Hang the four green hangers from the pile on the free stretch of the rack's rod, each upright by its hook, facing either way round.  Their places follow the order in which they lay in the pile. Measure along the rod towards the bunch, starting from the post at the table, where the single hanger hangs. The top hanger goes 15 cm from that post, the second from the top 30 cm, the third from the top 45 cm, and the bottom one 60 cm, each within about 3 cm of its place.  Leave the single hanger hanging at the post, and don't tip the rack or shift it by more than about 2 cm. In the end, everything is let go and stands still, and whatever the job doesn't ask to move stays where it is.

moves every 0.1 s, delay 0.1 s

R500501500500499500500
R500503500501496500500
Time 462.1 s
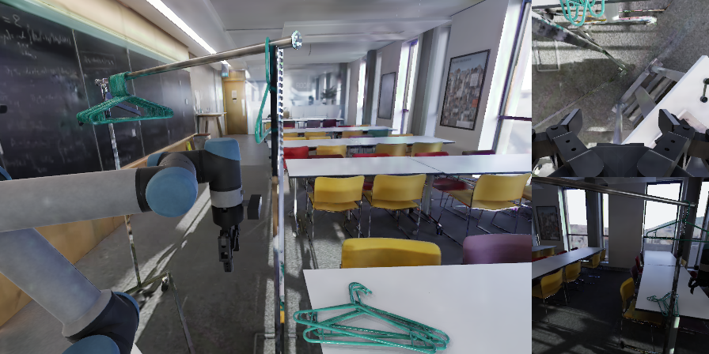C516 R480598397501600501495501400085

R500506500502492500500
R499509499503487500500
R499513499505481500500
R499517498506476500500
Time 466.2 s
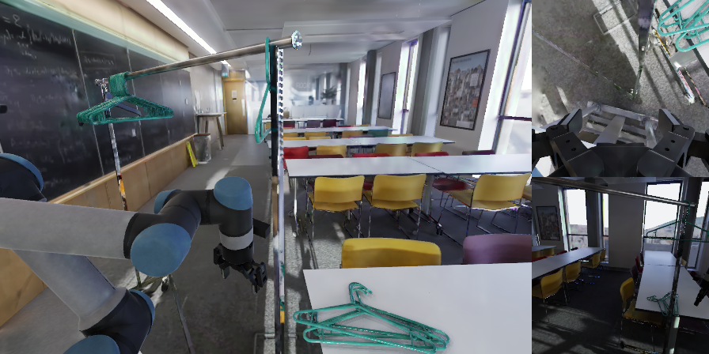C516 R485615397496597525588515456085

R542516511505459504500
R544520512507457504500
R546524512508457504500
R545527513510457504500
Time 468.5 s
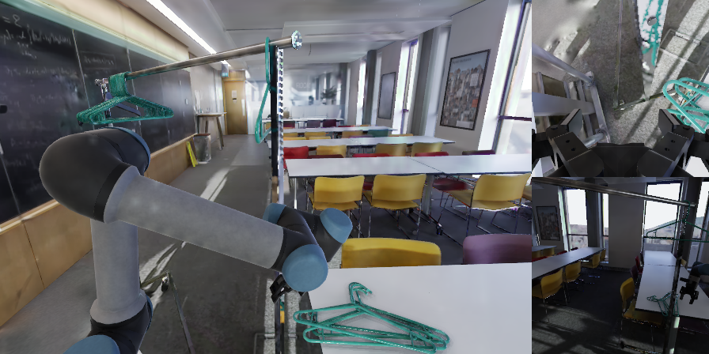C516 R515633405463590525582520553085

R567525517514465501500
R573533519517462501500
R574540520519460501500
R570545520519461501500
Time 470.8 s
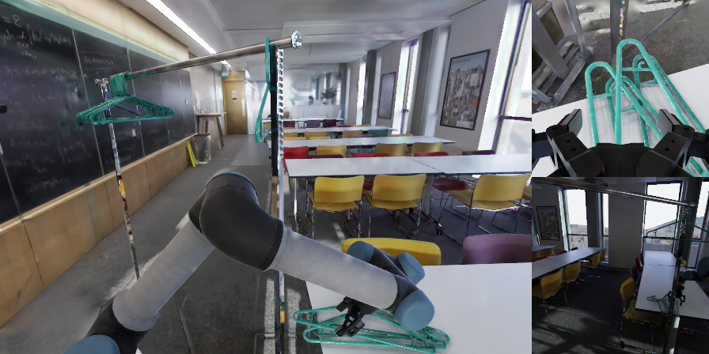C516 R554666414445581521529494595085

R502505498
R501503498
R501501499
hold
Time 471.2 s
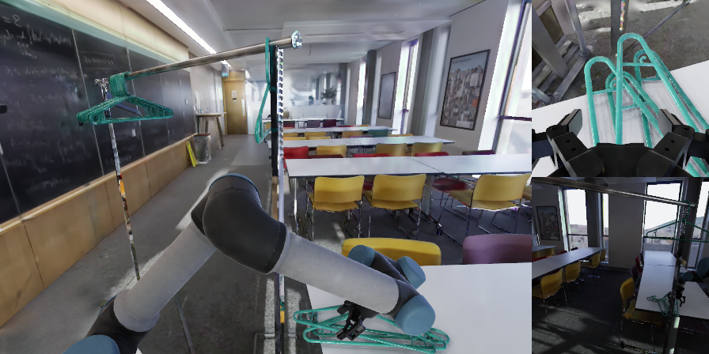C516 R554668414445581522529494595085

hold
hold
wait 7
R500500500500500500460
R500501500501500500460
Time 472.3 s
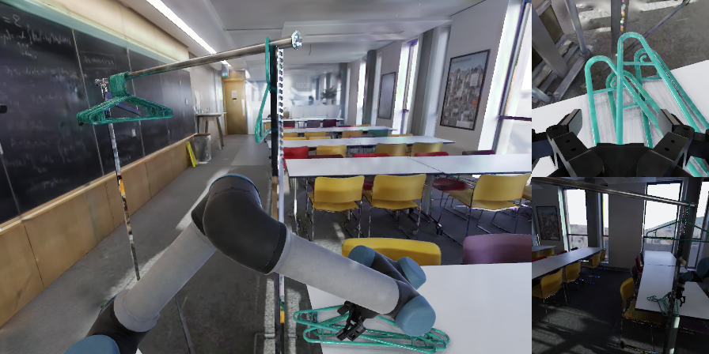C516 R554668413445581522529494595085

R500502500501500500460
R500504500
R500506500501500500460
R500508500500500500466
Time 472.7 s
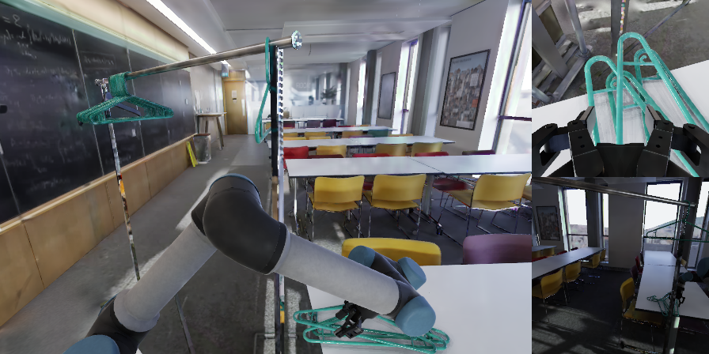C516 R554668413445581522529494595051

R500510500500500500478
R500510500500500500478
R500508500500500500491
R500507500
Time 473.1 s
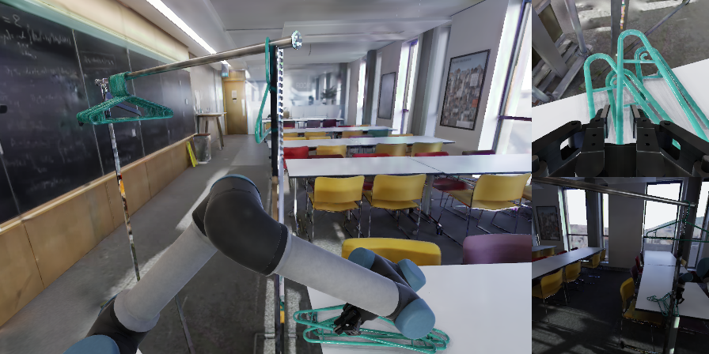C516 R554670413446581522529494595023

R500505500
R500504500
R500503500
R500503500
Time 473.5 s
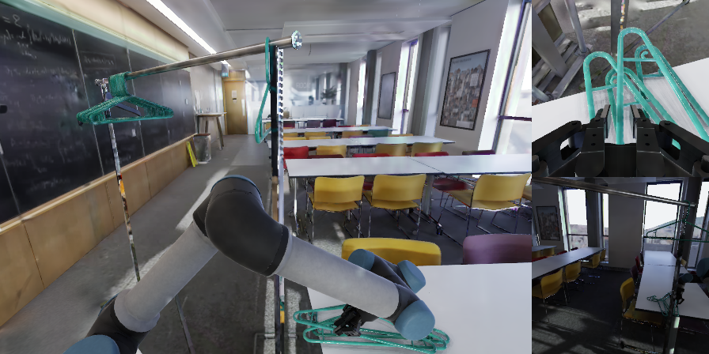C516 R554671413446581522529494595022

R500503500
R500503500
R500503500500500500477
R500502500500500500477
R500501500500500500477
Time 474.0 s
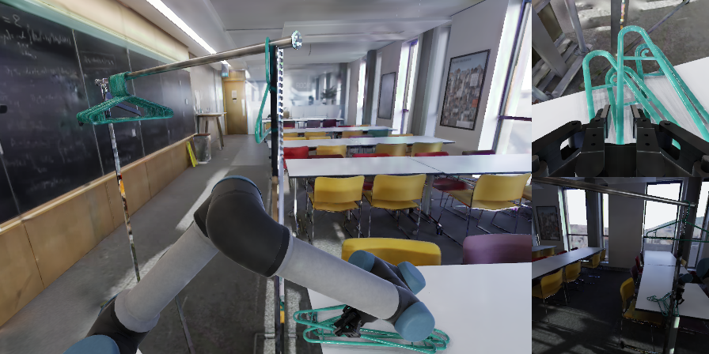C516 R554671413446581522529494595022

hold
R500499500500500500491
R500498500500500500491
R500492500500500500491
R500486500
R500481500
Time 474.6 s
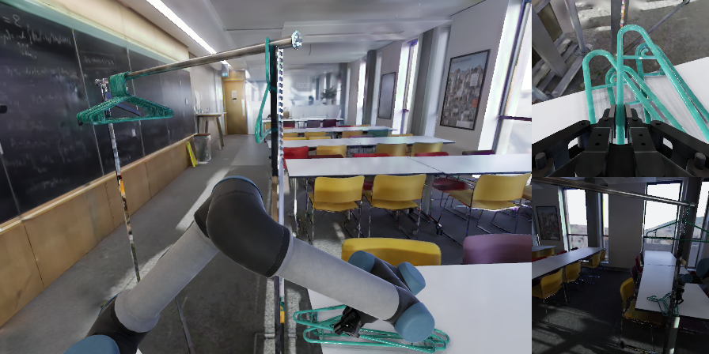C516 R554672413445581522529494595008

R501475500
R502472500
R502473500
R502478500
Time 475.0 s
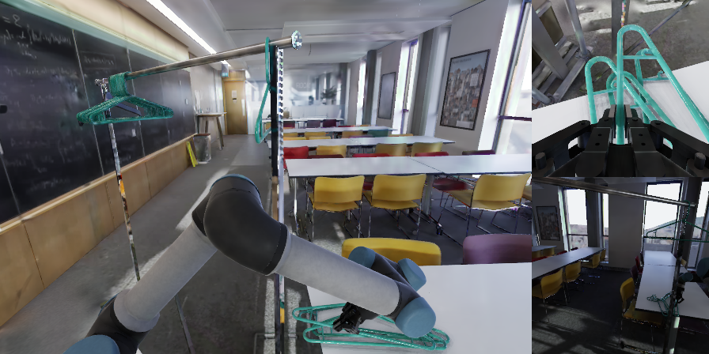C516 R554668413445580522529494595008

R502484500
R502488500
R502491500
R503492500
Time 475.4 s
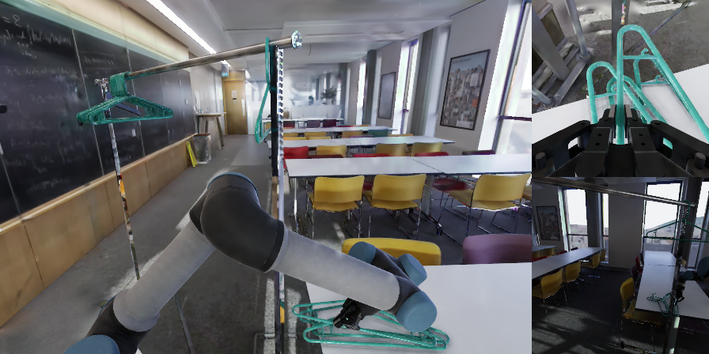C516 R554665413445580522529494595008

R503493500
R503493500
R502495500
R501497500
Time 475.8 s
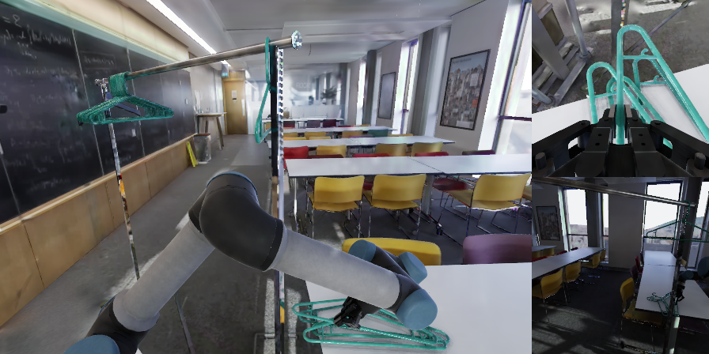C516 R554664413445581522529494595008

hold
hold
hold
hold
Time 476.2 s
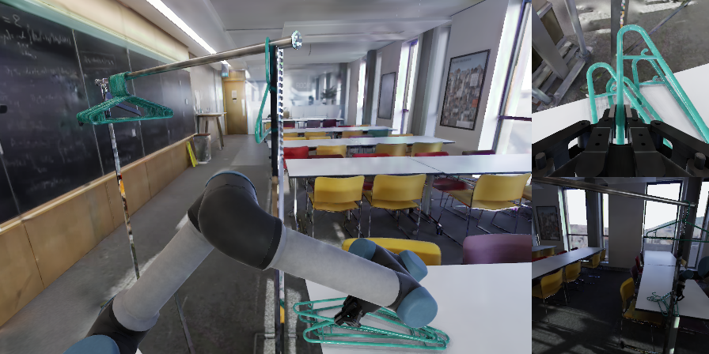C516 R554663413446581522529494595009

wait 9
R500498497499501498491
R499489489495503494491
R498475476489506487491
R497457461482511479491
R494441446476517471491
R489427434472523464491
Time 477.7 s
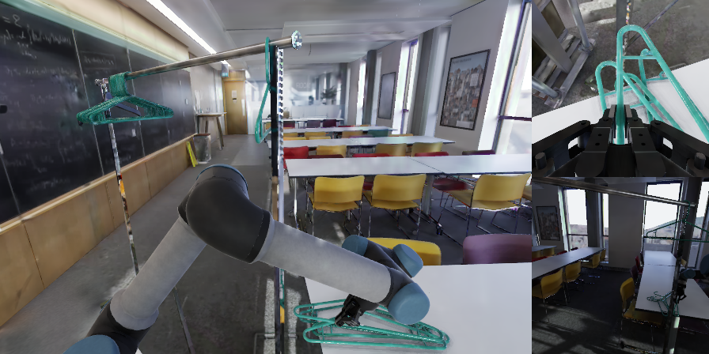C516 R554659408454587517533499594009

R482416424470530458491
R474410418471535453491
R466408417473538451491
R460412420477539450491
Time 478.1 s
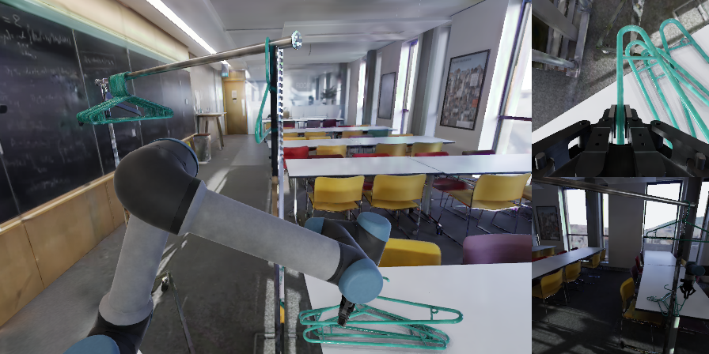C516 R550641391487599501554506584009

R457420427482538453491
R458433439487533459491
R465450454491525469491
R476467471495517479491
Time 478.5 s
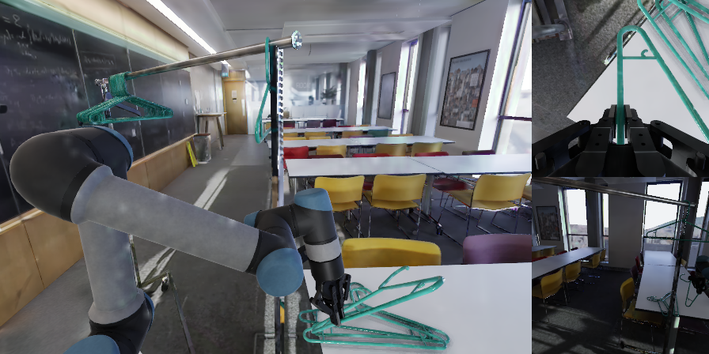C516 R541622373523596483577493564009

R485480483497510488491
R492488491499505493491
R496493496499502497491
R498495498
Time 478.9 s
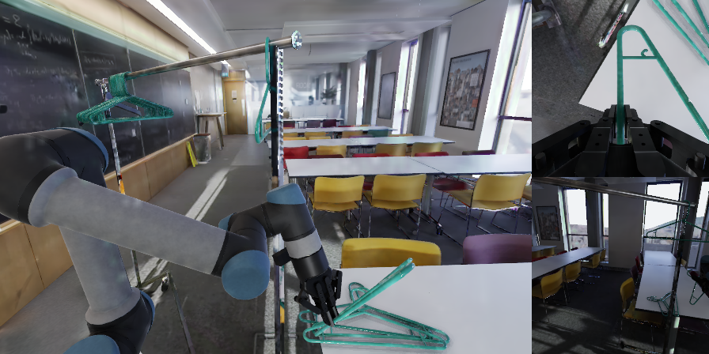C516 R537616368533591477582484555008

R499497499
R500498500
hold
hold
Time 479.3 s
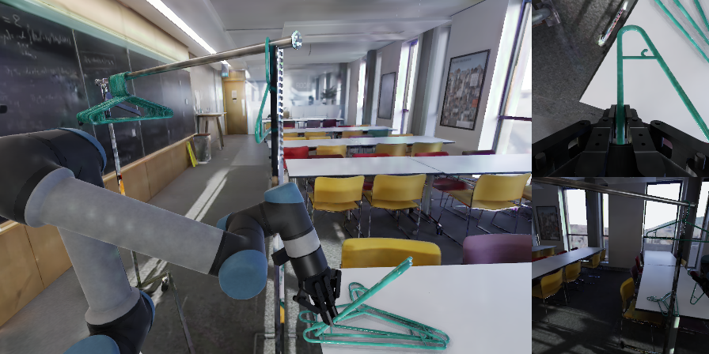C516 R536615367534591476582484555008

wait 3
R497497504500500499491
R487491513498500497491
R471481526496500493491
R451471539494500488491
R431460549492500482491
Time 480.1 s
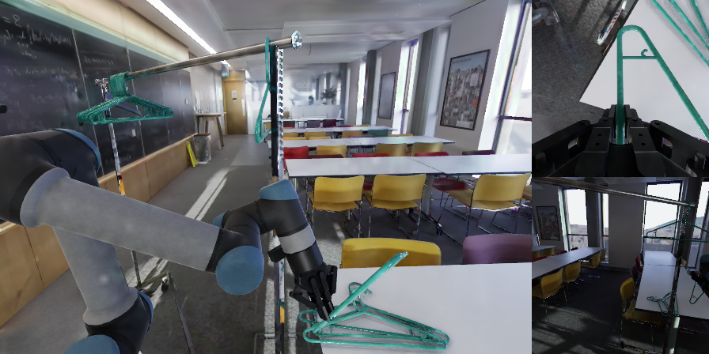C516 R533613370536590475581483555008

R413452554493500476491
R398446552494500471491
R417457538496499476491
R411456530499499473491
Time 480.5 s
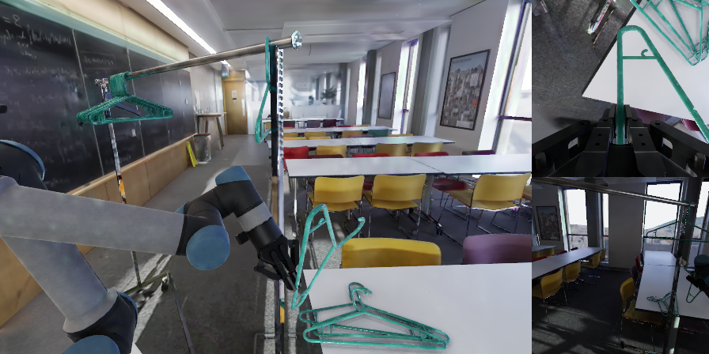C516 R515602383551580469577472557008

R407456521503498471491
R400454513507498467491
R399455504511497465491
R405459495514496466491
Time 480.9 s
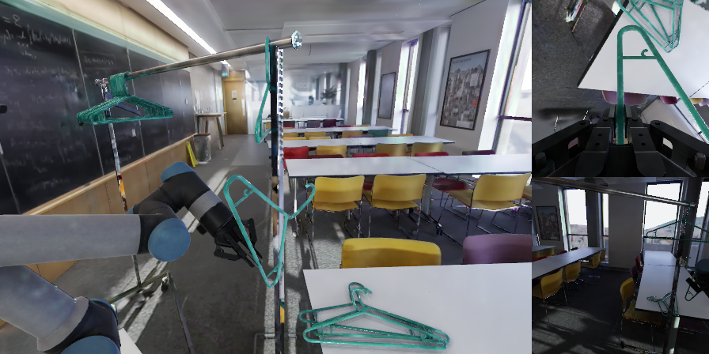C516 R492591389569566471568454557008

R418466488515496470491
R434473485515496475491
R453482486512497482491
R470489490508498488491
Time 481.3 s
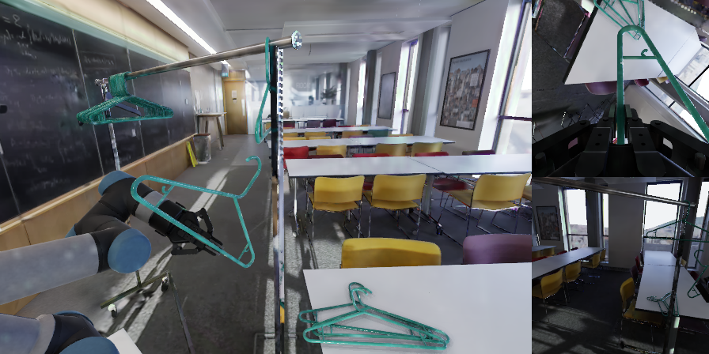C516 R472582387585549480551432552008

R483494494505499493491
R492498497503499497491
R496500498
R498501499
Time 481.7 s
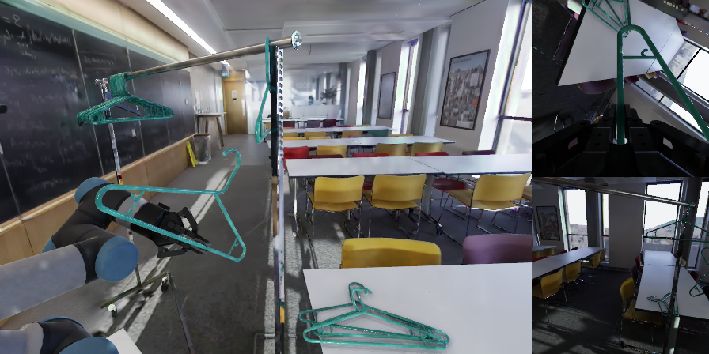C516 R466580385589543484545425549008

hold
hold
hold
hold
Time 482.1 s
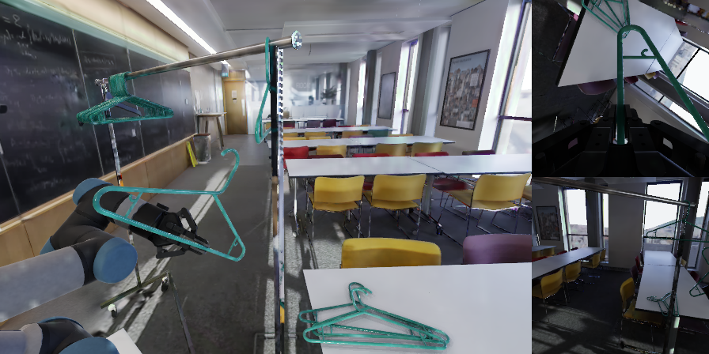C516 R466580385589543485545425548008

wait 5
R502494504
R508480516501499498491
R516459535503498495491
R525436559506496492491
R533418584509494490491
R528431573508495492491
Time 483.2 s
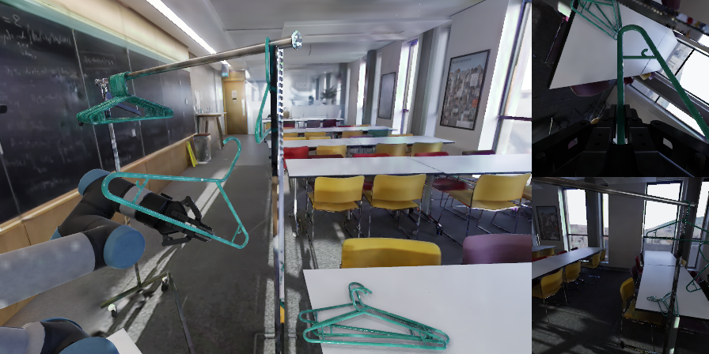C516 R469572392591541487541422548008

R532426590509494491491
R533425606511494490491
R527441588509495491491
R528441604510494490491
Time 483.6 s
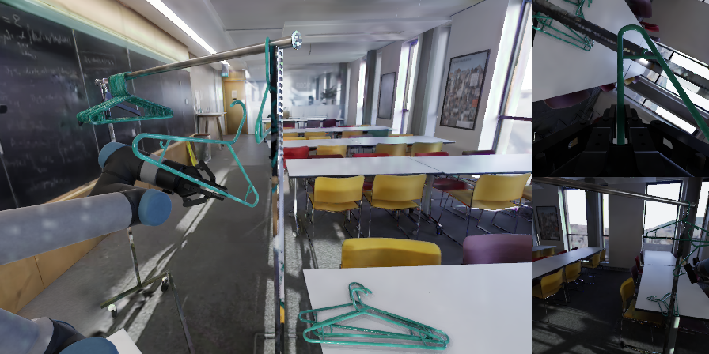C516 R476554413594534495533416543008

R526447614511494490491
R520460592509495492491
R518465599510495492491
R515473596509496493491
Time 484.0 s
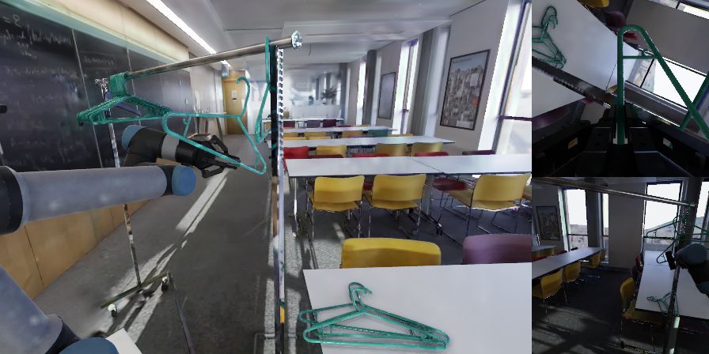C516 R483542438596527502525411538008

R512479591509496493491
R509486575507497495491
R505492552505498496491
R503496531503499498491
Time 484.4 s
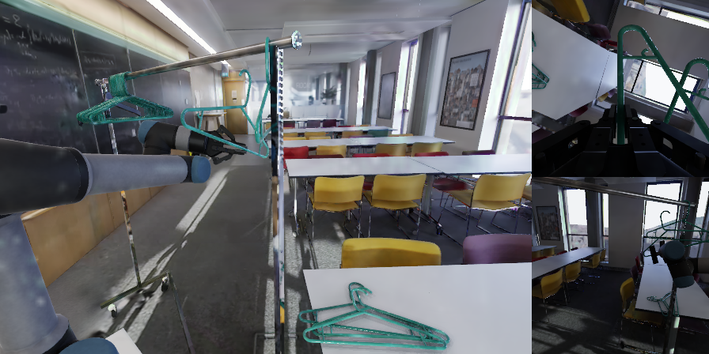C516 R486536459597522507519407532008

R501498517
R501498508
R500499504
R500499502
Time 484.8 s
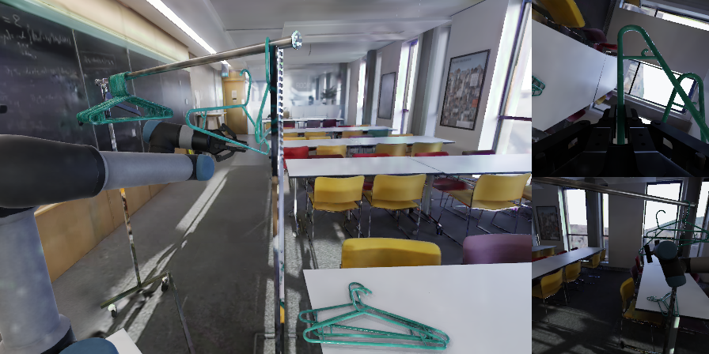C516 R486536464598521508517406531008

hold
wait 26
R501494502
R502488503
R503483505
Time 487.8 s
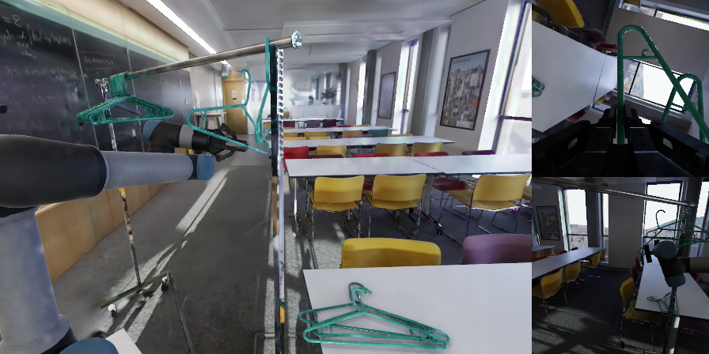C516 R486535465598521508517406530008

R503479506
R504477506
R504481506
R504481506500499499491
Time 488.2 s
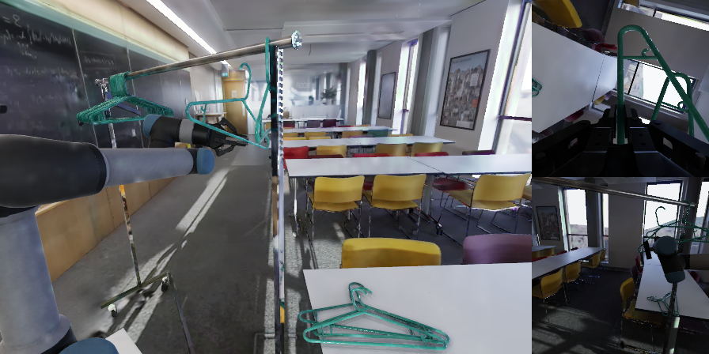C516 R486530466598520508517406530008

R504481505
R503479505501499499491
R503478505
R503479505
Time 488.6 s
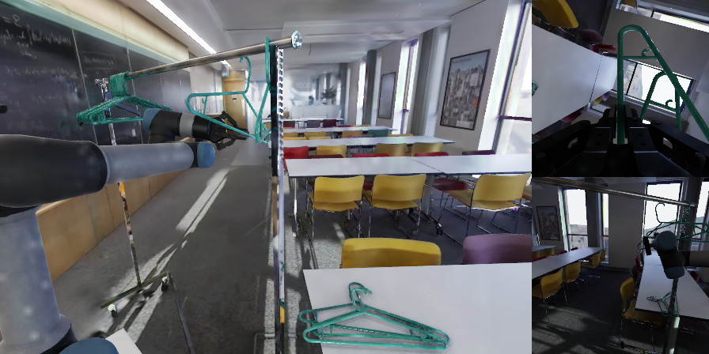C516 R487525467598520509516406530008

R503479505503500498491
R503479504505501497491
R503478504507501496491
R503479503508501496491
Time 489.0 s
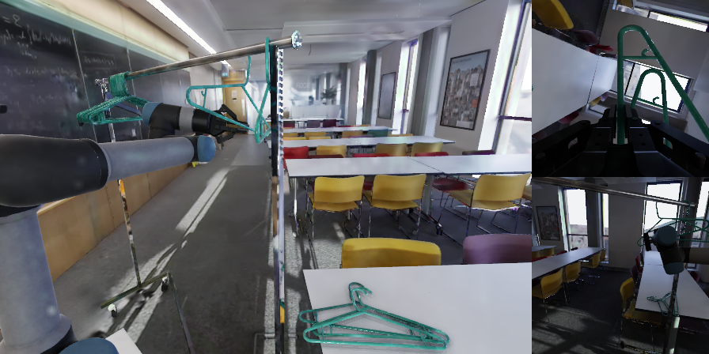C516 R487520467598518509515405528008

R503478504513500493491
R503478504518500490491
R503486504518500490491
R502494503516500491491
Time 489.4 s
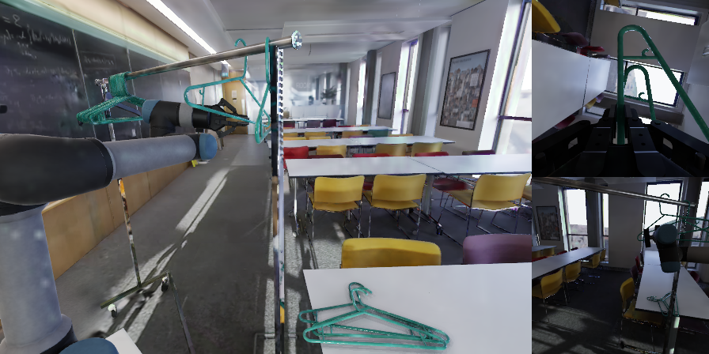C516 R488514468599512511510402518008

R502501502512500493491
R502506502509501494491
R502508502507501496491
R502508502505501497491
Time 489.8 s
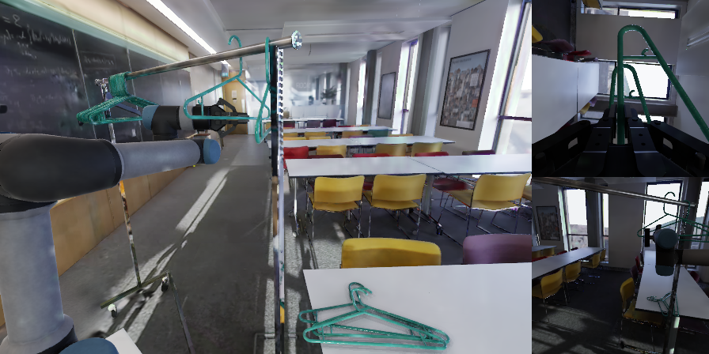C516 R488513468599504512503400506008

R501508502503500498491
R501508502
R501509502
R501509502
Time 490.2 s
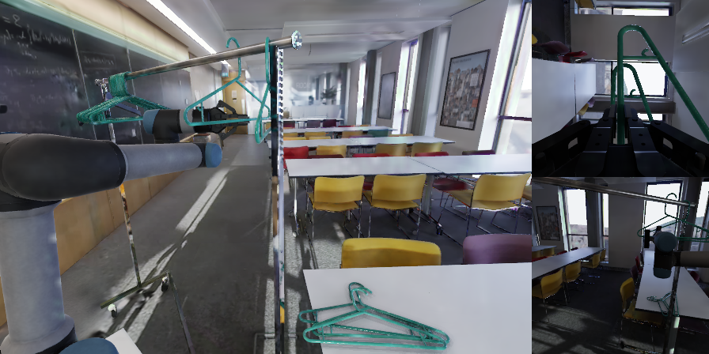C516 R488514468599502512501400503008

R502509503
R502508503501500500491
R502508503
R502508503
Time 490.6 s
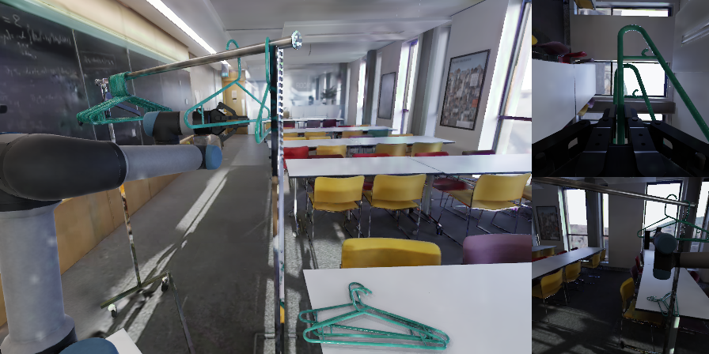C516 R488515468599501512501400502008

R502507502
R502507502
R502507502
R502508502
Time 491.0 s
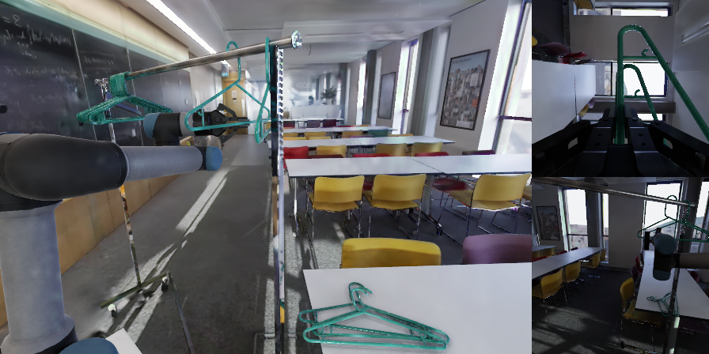C516 R488516468599501512501400502009

R502507503
R502507503
R502507503
R502506502
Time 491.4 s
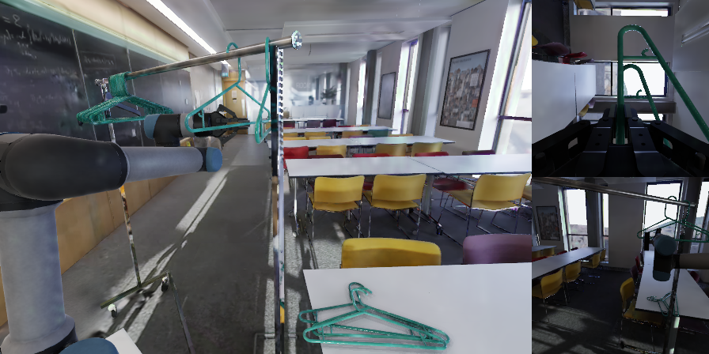C516 R488517469599501512501400502009

R501506502
R501505502
R501504502
R501504502
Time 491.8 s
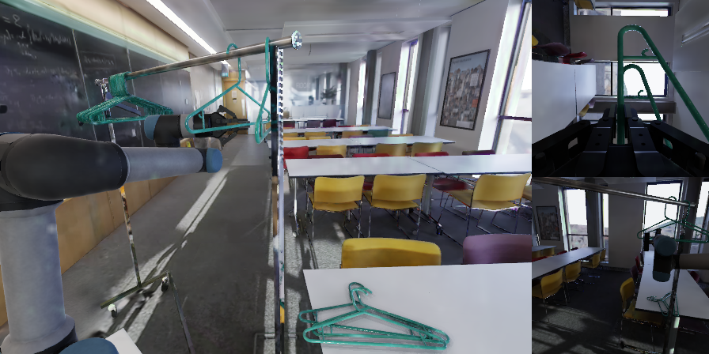C516 R488518469599501512501400502009

R501504502
R501503502
R501503501
R501501501
hold
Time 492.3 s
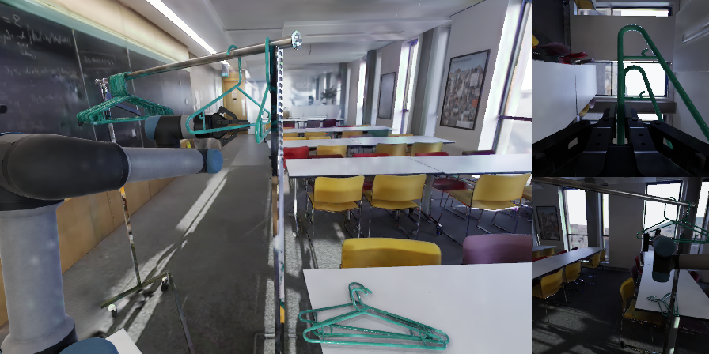C516 R488518469599501512501400502009

hold
R500499500501500499514
R500499499501500499514
R498499500501500499514
